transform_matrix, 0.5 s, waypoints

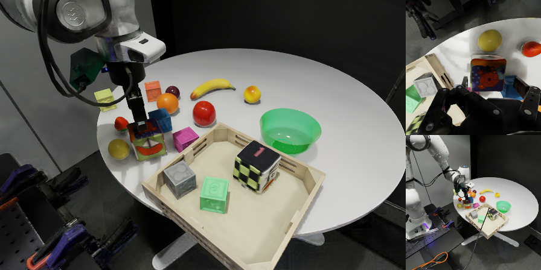R 452 -10 110, -1 0 -100, 47 88 0, 88. Camera 210 -436 461, 56 50 -66, 64 -77 -2
matrix: -0.883 0.469 -0.007 0.452 0.469 0.883 0.003 -0.010 0.007 0.000 -1.000 0.110; gripper: 0.088

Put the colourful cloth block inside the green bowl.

matrix: -0.879 0.477 -0.007 0.454 0.477 0.879 0.003 -0.011 0.007 -0.001 -1.000 0.061
